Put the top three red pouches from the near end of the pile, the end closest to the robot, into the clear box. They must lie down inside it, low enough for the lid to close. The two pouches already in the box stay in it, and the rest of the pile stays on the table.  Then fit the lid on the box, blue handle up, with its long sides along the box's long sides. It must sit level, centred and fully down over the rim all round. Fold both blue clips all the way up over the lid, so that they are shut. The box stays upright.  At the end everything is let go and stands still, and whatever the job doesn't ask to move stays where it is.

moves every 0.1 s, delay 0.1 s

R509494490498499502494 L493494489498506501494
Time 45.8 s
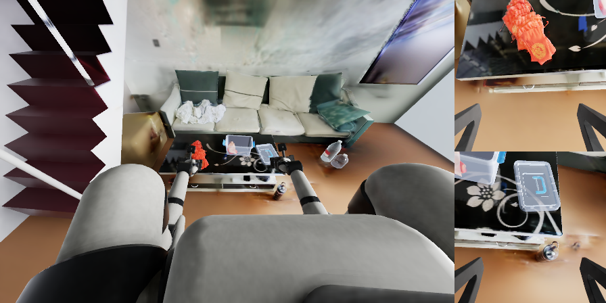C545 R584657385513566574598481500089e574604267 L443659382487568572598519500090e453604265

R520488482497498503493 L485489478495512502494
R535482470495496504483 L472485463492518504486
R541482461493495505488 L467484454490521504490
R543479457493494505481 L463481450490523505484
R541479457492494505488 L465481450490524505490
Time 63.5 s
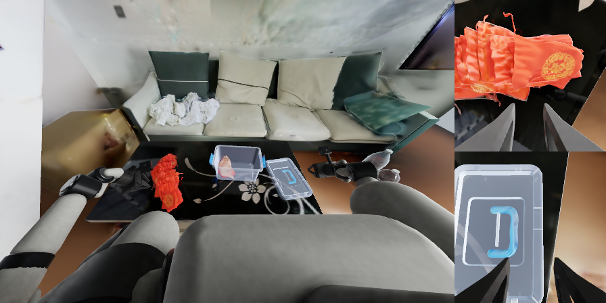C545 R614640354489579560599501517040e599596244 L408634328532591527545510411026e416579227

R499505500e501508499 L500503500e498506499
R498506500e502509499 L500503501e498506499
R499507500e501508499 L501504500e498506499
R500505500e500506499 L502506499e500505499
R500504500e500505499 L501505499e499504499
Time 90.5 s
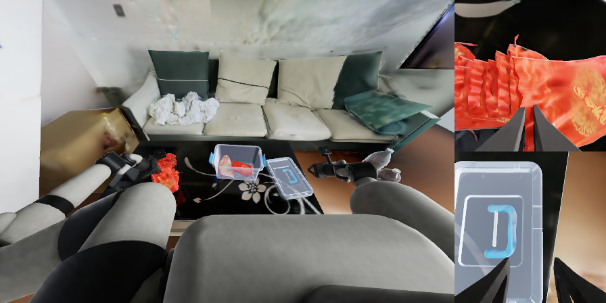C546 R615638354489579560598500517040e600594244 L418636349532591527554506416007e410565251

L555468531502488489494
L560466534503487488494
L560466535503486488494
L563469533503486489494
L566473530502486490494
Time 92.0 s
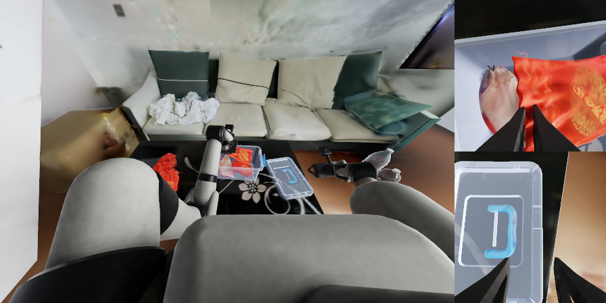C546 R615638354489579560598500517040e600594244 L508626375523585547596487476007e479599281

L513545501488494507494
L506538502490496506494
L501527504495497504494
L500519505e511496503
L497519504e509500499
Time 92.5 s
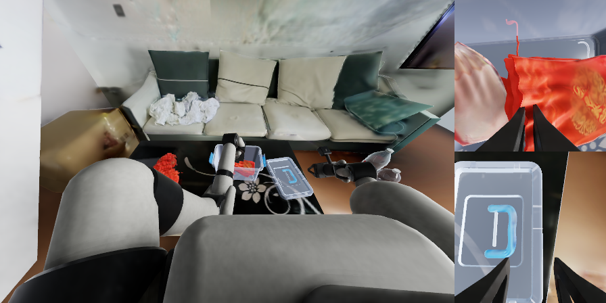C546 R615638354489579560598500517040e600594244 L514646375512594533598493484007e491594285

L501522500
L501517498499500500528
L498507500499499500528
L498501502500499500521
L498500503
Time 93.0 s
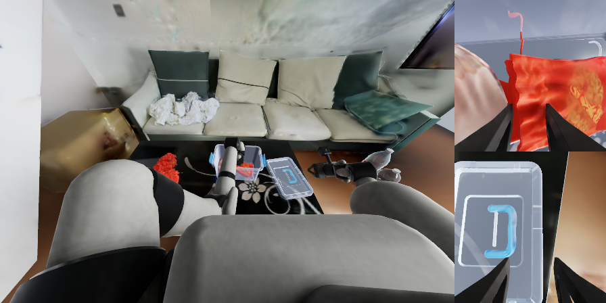C546 R615638354489579560598500517040e600594244 L514653375512594532599492485031e492594285

L499500502
L499500502
L499501502
L499501502
hold
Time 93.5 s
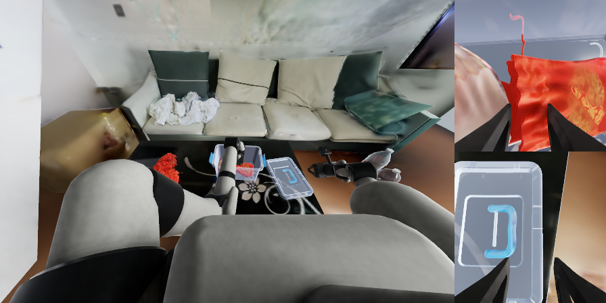C546 R615638354489579560598500517040e600594244 L513652375512594533599493485033e492594285

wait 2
L498485501501501500500
L497470500502501500500
L493450503510505495500
L489444501516509492500
L473458496517513492500
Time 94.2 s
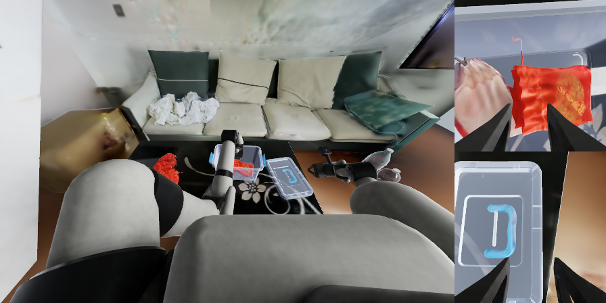C546 R615638354489579560598500517040e600594244 L511632378520587545597489478033e484596282

L465476491515516494500
L455489491515518496500
L449493493515518497500
L446499491514519498500
L448504488513520498500
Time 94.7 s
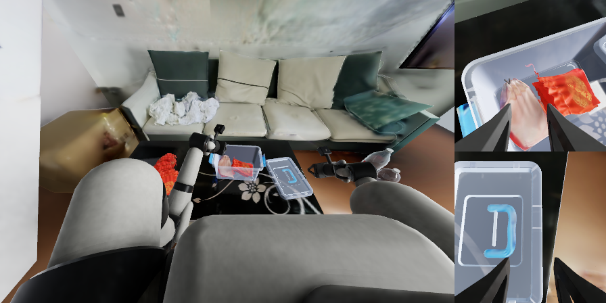C546 R615638354489579560598500517040e600594244 L494622377543570557586489450033e455600272

L451503488512521497495
L454503489510522496495
L459502491508523495487
L460502492507522494490
R500504511498500499500 L466499494506521494486
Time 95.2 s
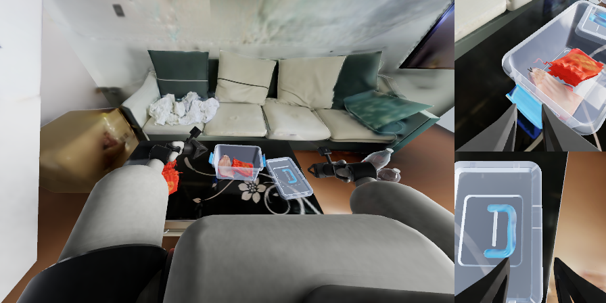C546 R615638354489579560598500517040e600594245 L471619374569553549559497419020e433592261

R501506523495500499500 L468496497505520494491
R503503527495500498500 L477492500505516495488
R507498526496501497500 L482492502504512496495
R505499514498501498500 L493496501502506497500
R503499505 L499498501
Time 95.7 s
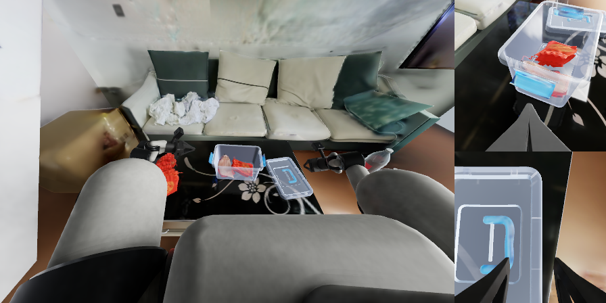C546 R614641363489583554598501518040e602591255 L457618372584544531534501406000e429587266

R504500500 L504499499
R503501500 L504500499
R502500500 L503502499
L503502499
R502501500 L502502499
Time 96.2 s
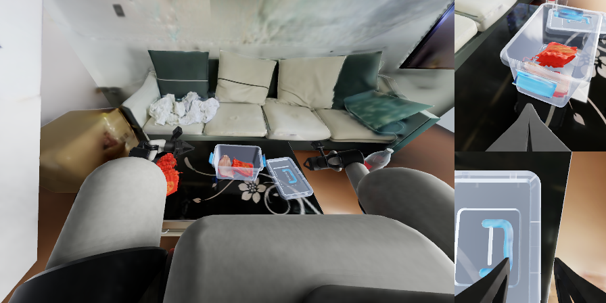C546 R614641364489583554598501518040e602590257 L457617373585543531534501406000e429586267

R502501500 L502502499
L502502499
hold
hold
hold
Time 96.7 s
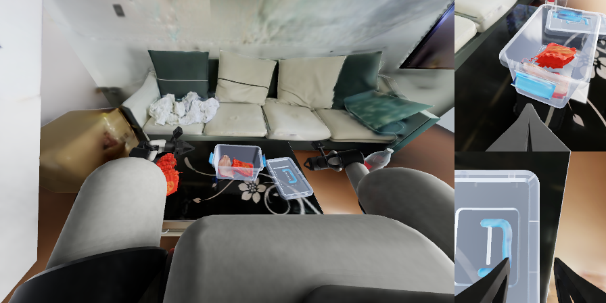C546 R615641364490583554598501518040e602591257 L457617372585543530533501406000e429587267

hold
R500508500e501507500 L500508500e500508500
R501515500e501514500 L500515500e500515500
R498520500e501521500 L499520500e498520500
R497523500e501525500 L498524499e497524499
R498518500e501519500 L498519500e498518500
R497510501e501511501 L498512500e499511500
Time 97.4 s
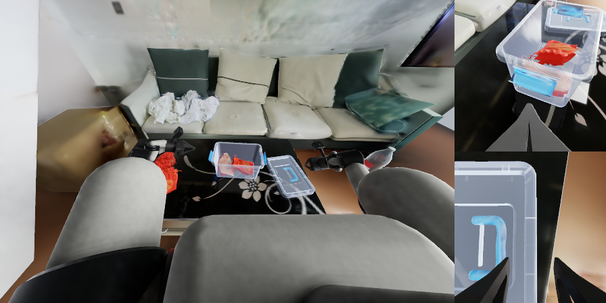C546 R615641362491584554598500517040e602590255 L458617369585542531534501406000e429586264

R497505501e501506501 L498506500e499506500
R497504501e501505501 L498504501e498505500
R497504500e501506500 L497504501e498505500
R497504501e501506500 L497505501e498506500
R496505501e502507501 L497505501e497506500
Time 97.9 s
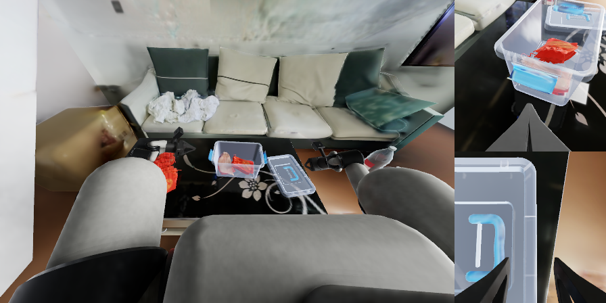C545 R618641362491584554598499517040e605591255 L461618370586541531534500406000e432587264

R495505501e502508500 L497505500e497507500
R496507501e501508500 L497506500e498507500
R498504500e501505500 L498504501e499504500
R497504500e501505500 L498504501e499504500
R498504501e501505501 L497504501e498504500
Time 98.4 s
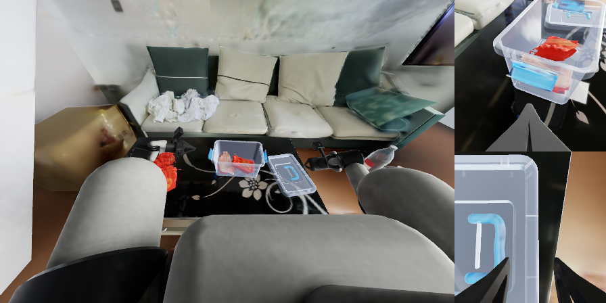C545 R616647363491584554599500517040e602596256 L459623371586542530533501406000e430592266

R498504501e501505501 L497503501e498505500
R496504501e502506501 L497504501e498506500
R496506500e502507500 L498505501e497506500
R496506501e502508500 L497505500e496507500
R496507501e501508501 L497506500e497507500
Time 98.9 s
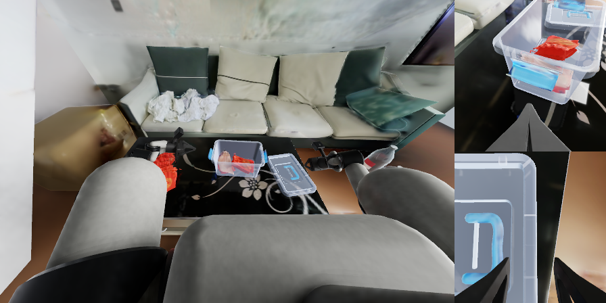C545 R616647363491584554599500517040e602596256 L459624371586542530533500406000e430593266

R498504501e501505500 L498504501e499505500
R497503500e501504500 L497502501e499503500
R497502500e501503500 L497501501e498503500
R497502500e501503500 L497501501e498502500
R497502501e501503501 L497501501e498502500
R498502501e501503501 L497501501e498502500
R498501500 L498501501
R498501500 L498501501
R498502500 L498501501
R498502500 L498502500
L499502500
L499501500
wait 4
R499512505495500499500
R497522510490500499500
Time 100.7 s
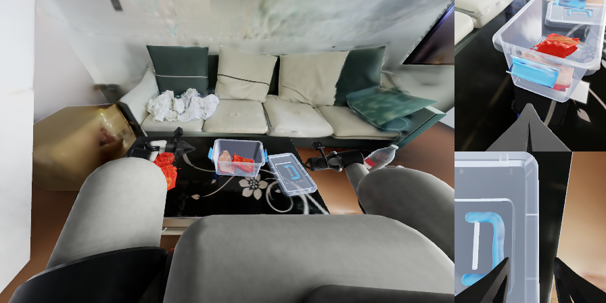C546 R616644361491584553599500517040e601592256 L459620370586542530533501405000e429589265

R497524512492500499500
R500517513496500498500
R501517508
R498516505
R501513503
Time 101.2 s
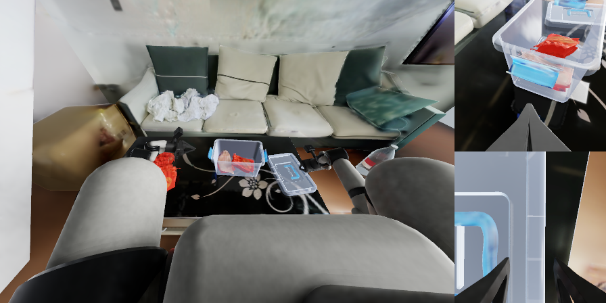C546 R614656364492590544599501517040e599590265 L458620370586542530533501405000e429589265

R500512502
R500506502501500500460
R500502502501500500460
R501502500500500500475
R501501501500500499477
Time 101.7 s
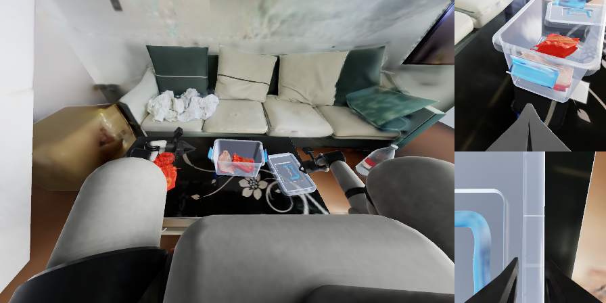C546 R614658365491589544599501517024e599590266 L458620370586542530533501405000e429589265

R501502500500500499477
R501502500500500499477
R501494500
R501486500
R501477500
R503472501
R505474501
R503477500
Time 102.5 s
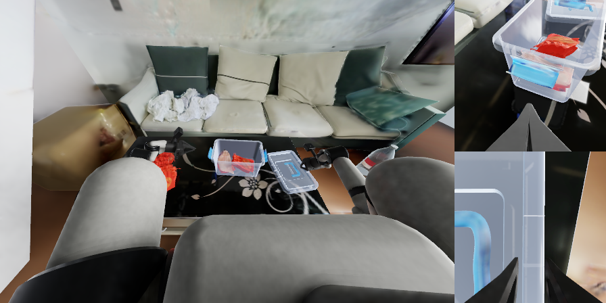C546 R614651365492590544598500517024e600589265 L458620370586542530533501405000e429589265

R501486500
R501493501
hold
hold
hold
hold
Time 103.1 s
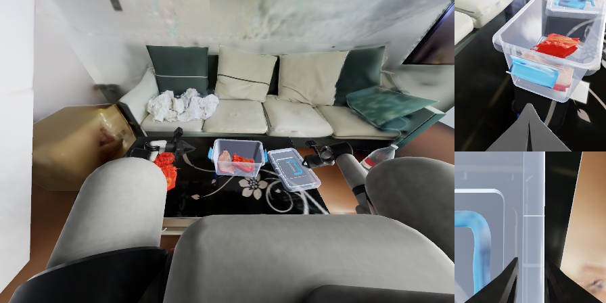C546 R614647365492590544598500517024e602588265 L458620370586542530533501405000e429589265

hold
hold
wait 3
R500484501
R500467500500499500490
R501445502501497500490
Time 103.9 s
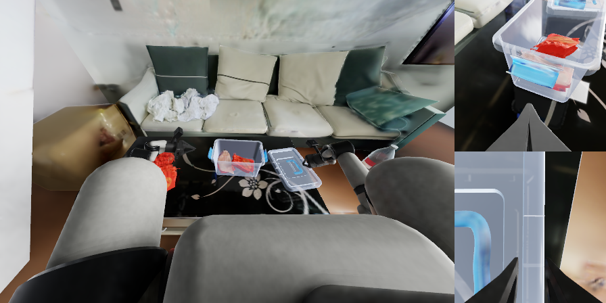C546 R614643364492590543598501517024e603586265 L458620370586542530533501405000e429589265

R502435503501496499490
R485440507500490498490
R468449512500485498490
R446474516499479500490
R439492518500477499490
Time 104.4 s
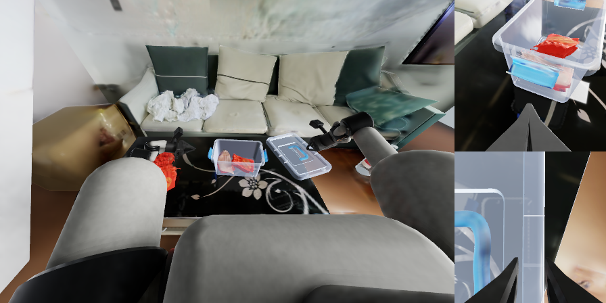C546 R605616368485590541594500533024e610574269 L458620370586542530533501405000e429589265

R435499520500476499490
R438498522500477499490e491476529
R436495525501476499490e485477533
R434493526502475499490
R432494526502475500490
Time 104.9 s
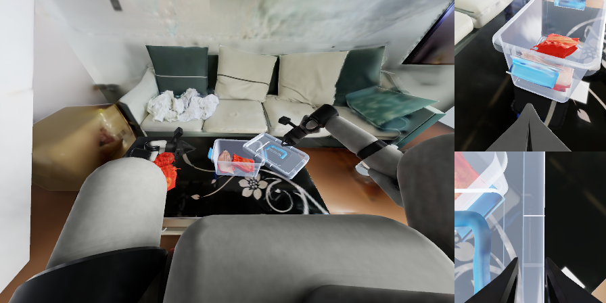C546 R573616376471591529572501569024e606562282 L458620370586542530533501405000e429589265

R430497524501475500490
R429497523501476500490
R428496522501476500490
R435498519501478500490
R442501516500480500490
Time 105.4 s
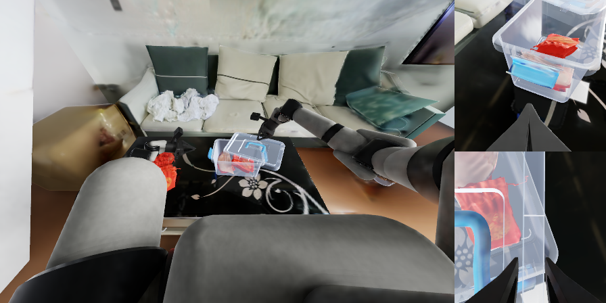C546 R542615387462591515538501592024e589557297 L458620370586542530533501405000e429589265

R448508514500482500490
R448512513500483499490
R453512509500485500490
R458508507500487501490
R476504505501493500490
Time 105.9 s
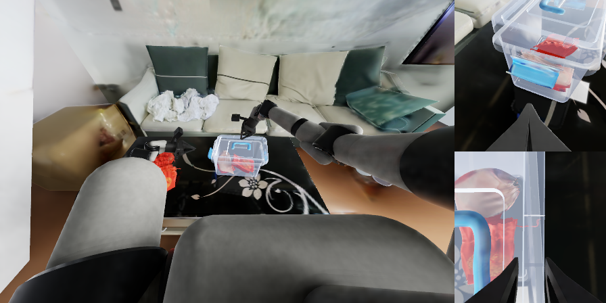C546 R520619393459591504512501599024e569555307 L458620370586542530533501405000e429589265

R488502501
R495502499
R498502500
R498502500
R499503500
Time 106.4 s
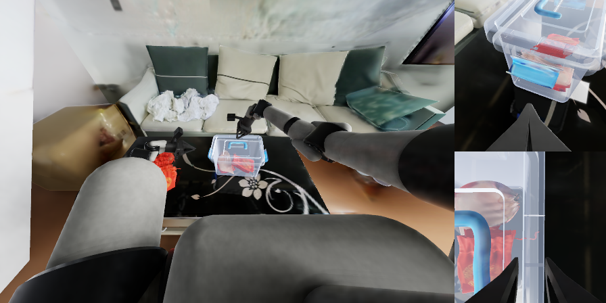C546 R516619394459591502508501600024e564554308 L458620370586542530533501405000e429589265

R499503500
R500503499
hold
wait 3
R501504502
R503508503
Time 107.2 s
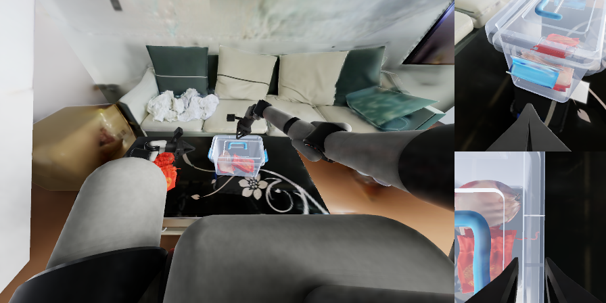C546 R516619394459591502507501600024e563554308 L458620370586542530533501405000e429589265

R505510503
R504508501500500501490
R502508500500500503490
R503509500500500505490
R501512500500500504490
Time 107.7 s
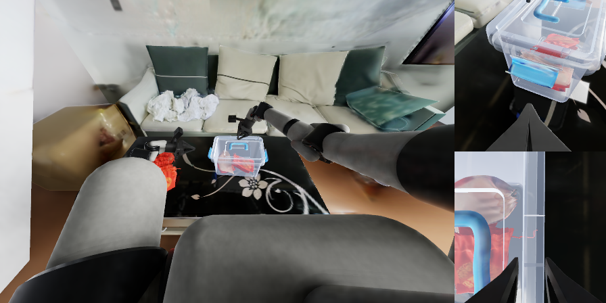C546 R517622395458591503507500600024e563555308 L458620370586542530533501405000e429589265

R500514500500501503490
R499510499500501502533
R496504499500499501533
R498502500500499500529
R497500500500499500509
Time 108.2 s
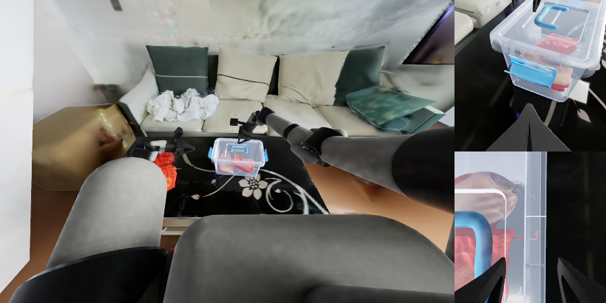C546 R518627394455589503508501600055e563557308 L458620370586542530533501405000e429589265

hold
hold
hold
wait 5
R500494501
R500488503
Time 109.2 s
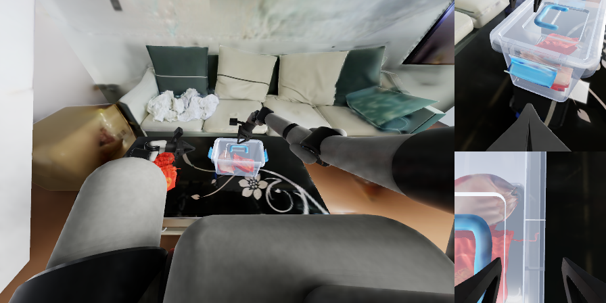C546 R517626395455589503508501600056e563557308 L458620370586542530533501405000e429589265

R501480504
R501476503
R513478494501503505495
R529484485501506508495
R556496477502511511486
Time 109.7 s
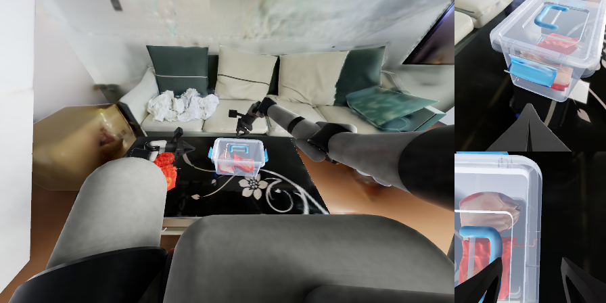C546 R516613394449586505507499600052e570555306 L458620370586542530533501406000e429589265

R571509469501514514490
R576513464501514516484
R574510464502514516490
R568513462503513516483
R564520460504513517489
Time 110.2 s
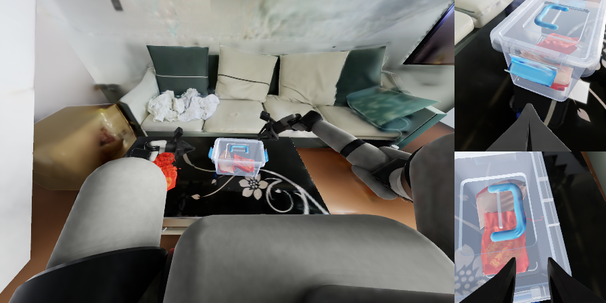C546 R545610380429567521527498596026e603564284 L458620370586542530533501405000e429589265

R559529459503513516485
R555535459503513515491
R540529467502510511488
R530524474501507508495
R514512487500504504500
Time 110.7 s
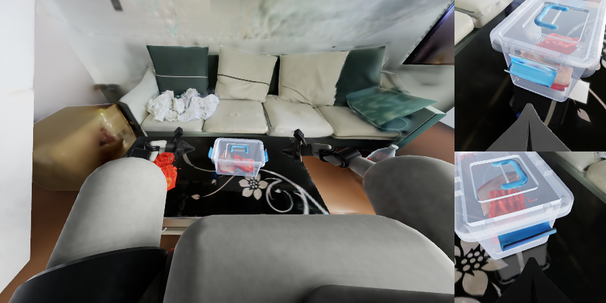C546 R569620364420545540545500589000e617567260 L459620371586542530533501405000e429589265

R507504496
R502501500
R502502500e500504498
hold
hold
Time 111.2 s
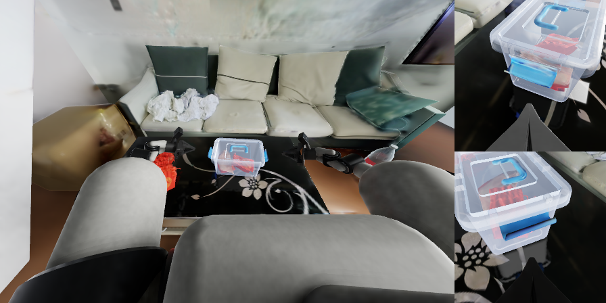C546 R572620363420543543547500588000e618567258 L458620370586542530533501405000e429589265

R498504497
R499504498
R500502500
hold
hold
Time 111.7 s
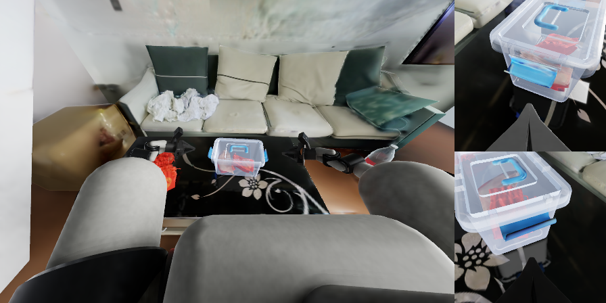C546 R572621362420543542547500588000e617568257 L458620370586542530533501405000e430589266

hold
L507513505501499498500
L513525509501498497500
R493516507502501503500 L521539513501496494500
R487531514504503505500 L526542515502496493500
R478543517504504508500 L527536514502496494500
R471544518504503509500 L528527512503498495500
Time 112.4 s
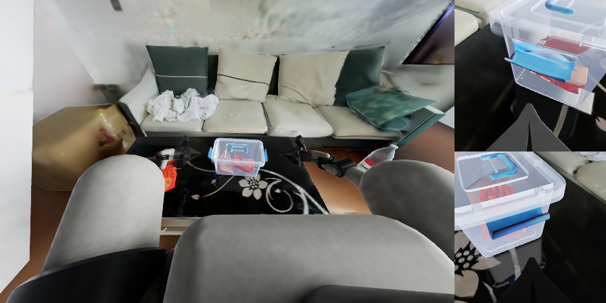C546 R570629366421539547551500586000e613575259 L465635375587535535538499408000e438593270

R466531515504502507500 L529516508503499497500
R461515513503500504500 L532511504
R463504510503499502500 L532506500
R469501508 L529507498
R485497503 L513502497
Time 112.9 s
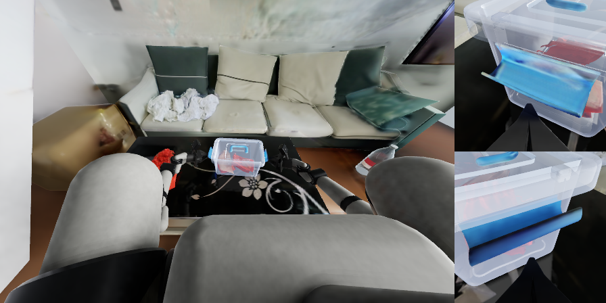C546 R555641371419531550553501585000e600589264 L478641378587531538540501408000e445596274

R497491501 L501496498
R505485501 L494490500
R508485501 L491487501
R507483501 L492485502
R505483501 L494485501
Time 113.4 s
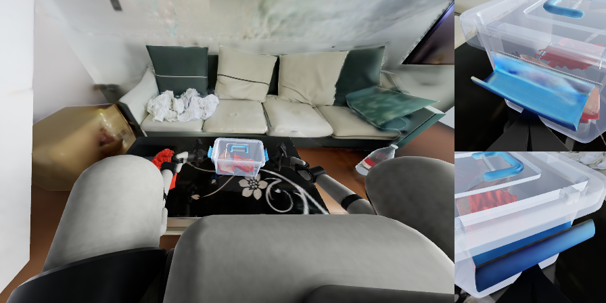C546 R554637371419532550553501585000e602587264 L477638378587532538540501408000e444596272

R501482502 L498485500
R499482502 L499487499
R496483502 L502488498
R494484501 L503487499
R495488502 L506487499
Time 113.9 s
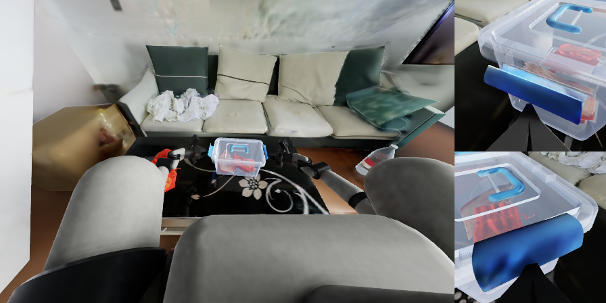C546 R553630371419532550553501585000e605584262 L476632378587532538540501408000e441596270

R495489502 L507489499
R496491502 L509491499
R495491502 L509494499
R495492502 L510496497
R496493501 L512498497
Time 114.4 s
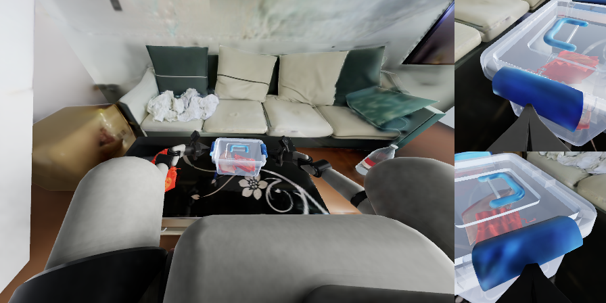C546 R553628371420532550554501584000e606583262 L478626378587532539540502408000e440596269

R496494501 L511500496
R497494501e498504499 L510502496
R497494501 L508503496
R497494501 L505504497
R497495500 L504501497
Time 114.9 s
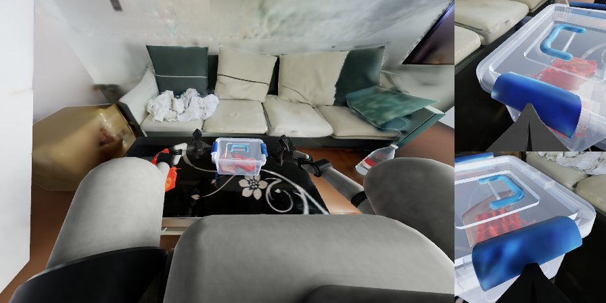C546 R553627371420532551554501584000e606583262 L481624378587532538540502408000e440596268

R498493500 L503498497
R502488499 L499493497
R508485499 L495489499
R516481499 L487484501
R524481499 L479485501
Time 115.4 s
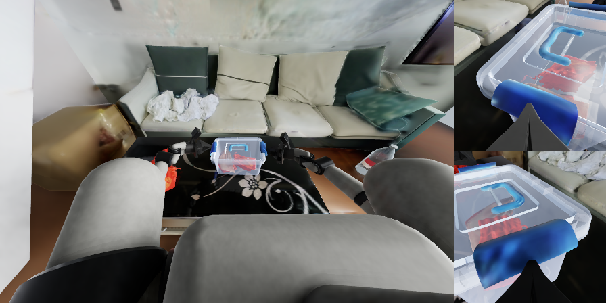C546 R553622371419530550553501585000e608582261 L479622377587531538540501408000e439595268

R517490499 L484489502
R508501498 L495495501
R502505497 L502501499
R501505498 L502502498
R501505498 L502501498
R501505498 L502501499
